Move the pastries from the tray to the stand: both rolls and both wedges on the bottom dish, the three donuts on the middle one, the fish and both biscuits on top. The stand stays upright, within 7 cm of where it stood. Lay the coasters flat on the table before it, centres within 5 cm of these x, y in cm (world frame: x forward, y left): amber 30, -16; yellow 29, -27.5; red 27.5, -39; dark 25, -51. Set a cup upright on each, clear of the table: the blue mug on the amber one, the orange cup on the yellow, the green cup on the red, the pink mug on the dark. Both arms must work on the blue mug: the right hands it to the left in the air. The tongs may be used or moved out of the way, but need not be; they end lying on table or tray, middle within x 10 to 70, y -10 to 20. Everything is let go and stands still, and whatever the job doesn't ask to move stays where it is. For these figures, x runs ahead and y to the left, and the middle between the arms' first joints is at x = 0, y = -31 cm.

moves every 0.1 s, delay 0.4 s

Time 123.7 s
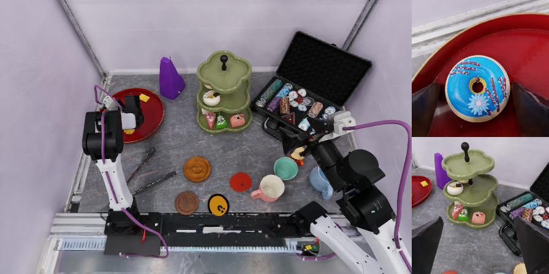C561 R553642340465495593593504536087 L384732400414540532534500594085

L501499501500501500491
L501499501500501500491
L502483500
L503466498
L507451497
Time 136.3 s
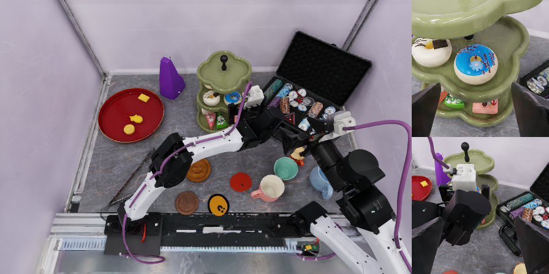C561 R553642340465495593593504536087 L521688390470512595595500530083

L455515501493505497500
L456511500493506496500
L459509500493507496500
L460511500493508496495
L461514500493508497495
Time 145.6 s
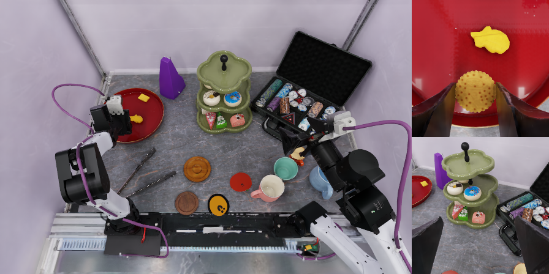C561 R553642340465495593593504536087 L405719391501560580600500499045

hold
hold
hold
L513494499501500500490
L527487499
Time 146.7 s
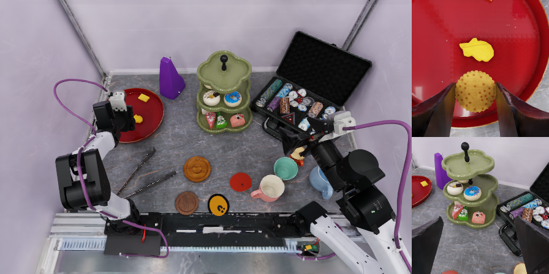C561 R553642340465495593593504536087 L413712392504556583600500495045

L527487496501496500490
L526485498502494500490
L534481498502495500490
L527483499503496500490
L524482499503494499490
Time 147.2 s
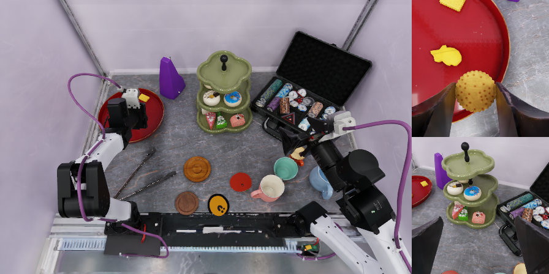C561 R553642340465495593593504536087 L426706391507554584600500492045

L523483498502493500490
L532481498502494500490
L527484499502496500490
L525483498503495500490
L523484498502493500490
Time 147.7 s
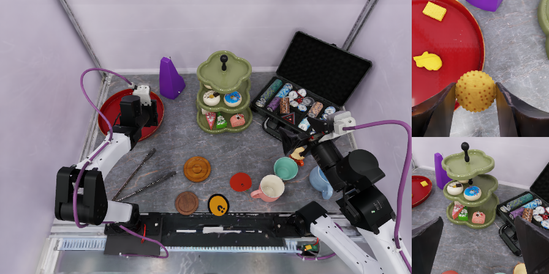C561 R553642340465495593593504536087 L438700390508552585600500491045

L531481497503494500490
L526484498502495500490
L524487499502494500490
L523490499501493501490
L531488499501494501490
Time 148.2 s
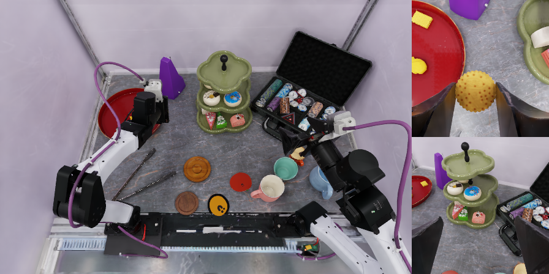C561 R553642340465495593593504536087 L450693390508549587600500490045

L526494499500495501490
L524495499500494501490
L523495500500493501490
L532490500501494502490
L527493499501496501490
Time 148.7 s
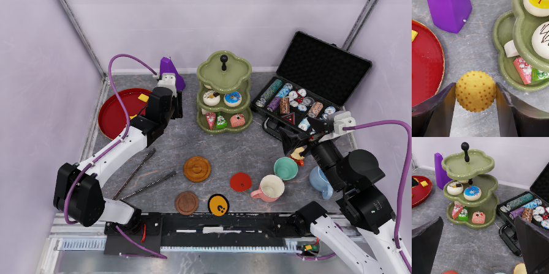C561 R553642340465495593593504536087 L464684389511544589599499489045

L525493499501495502490
L523494499501494502490
L533490499501494502490
L527495498501495502490
L525495498501495502490
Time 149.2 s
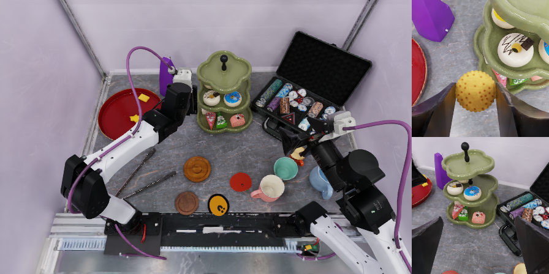C561 R553642340465495593593504536087 L477677389512542590599498488045

L524495499501494503490
L530491500501494502490
L538489498502495502490
L536490497502495502490
L527495498501495503490
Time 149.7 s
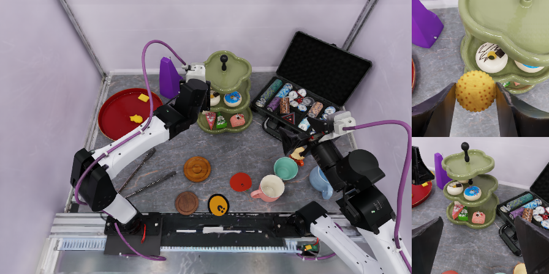C561 R553642340465495593593504536087 L488671388512539591599498488045

L528495501501495503490
L529495505501494504490
L523499505501494504490
L521504512501495504490
L516509518500495505490
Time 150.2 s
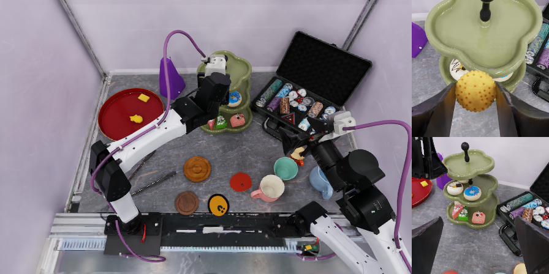C561 R553642340465495593593504536087 L504662388513535593599497487045

L513508529500495504490
L509511535500496504490
L502516534499496505490
L498518534498497505490
L499516523498498504490
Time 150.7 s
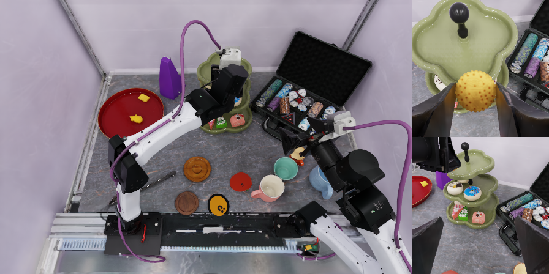C561 R553642340465495593593504536087 L514657392513533594599496488045

L502517519498499504490
L503519516498500504490
L504517516498499504490
L502522514498499504490
L501524510498499504490
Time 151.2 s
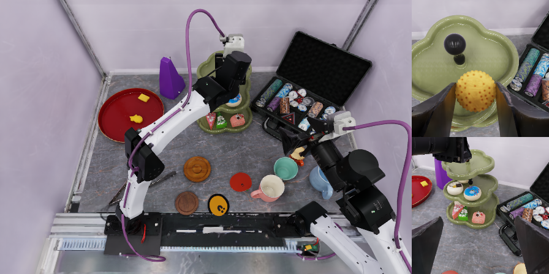C561 R553642340465495593593504536087 L515658405510532594599496490045

L501525505498499504490
L501525505499499503490
L501524504499498502490
L501522504
L500517503
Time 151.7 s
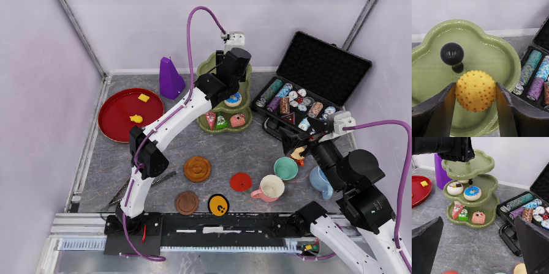C561 R553642340465495593593504536087 L516660408511533594599497489045

L500512503
L499508502
L499503502
L499503502
L498504501
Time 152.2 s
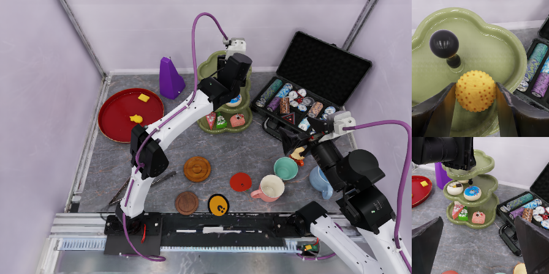C561 R553642340465495593593504536087 L516666409510535593599500489045

L498504501
L498504501
L497500501
L498497501
L497497500
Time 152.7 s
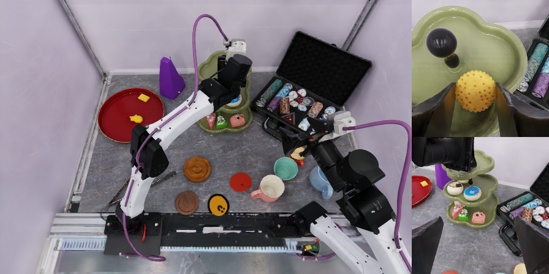C561 R553642340465495593593504536087 L517667409510535593599499489045

L498498500
L499498499
hold
hold
hold
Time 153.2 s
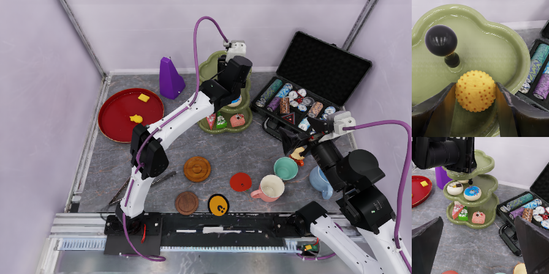C561 R553642340465495593593504536087 L517668409509534594600500491045

hold
L500499499500501500516
L500499499500501500516
L500499499500501500514
hold
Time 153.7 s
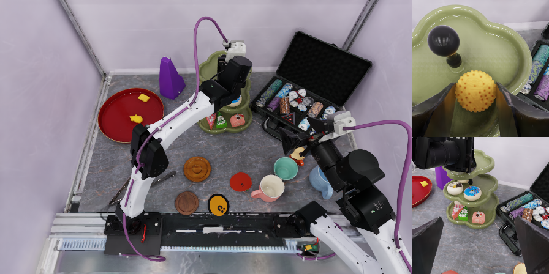C561 R553642340465495593593504536087 L516668410508534594600500491045

hold
hold
hold
L500495486
L499490472
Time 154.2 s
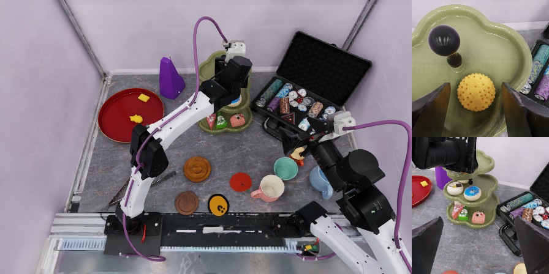C561 R553642340465495593593504536087 L516668409508534594600500491059

L497485461
L495480455501498499500
L492484452500497499500
L491495466499496501500
L479510474497492502500
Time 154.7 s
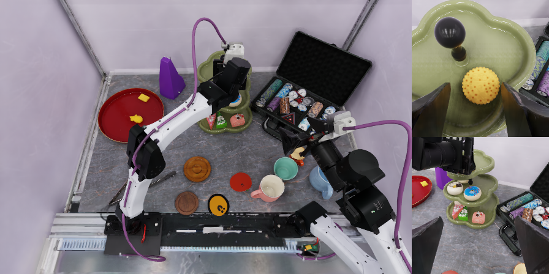C561 R553642340465495593593504536087 L514667406508535593600500491059

L470520480496488503500
L468526482495488503500
L465525484495486502500
L462522487496485500500
L457525489496484500500
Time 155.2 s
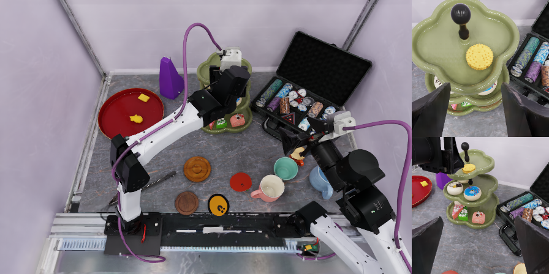C561 R553642340465495593593504536087 L511659392509532594600496492059

L453529494495482501500
L452530499495481501500
L450531504495480501500
L449533505495479502500
L449533505495480502500
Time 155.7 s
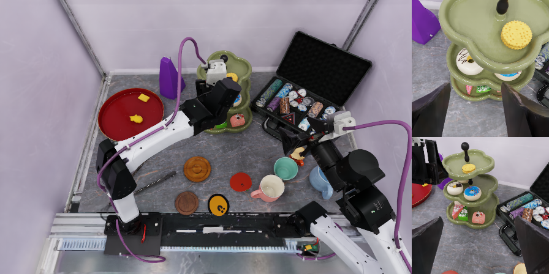C561 R553642340465495593593504536087 L499667385497537593600495505059

L451531505495480501500
L450531506495480501500
L450529507495480501500
L451530507495480502500
L451531507494480502500
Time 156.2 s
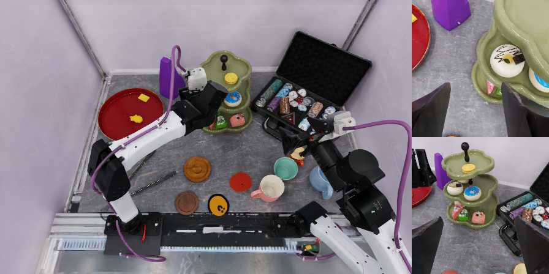C561 R553642340465495593593504536087 L481677388477542588596493529059

L452533507494480503500
L452536507493481504500
L453541507492481504500
L453545506490481505500
L454545506490481505500
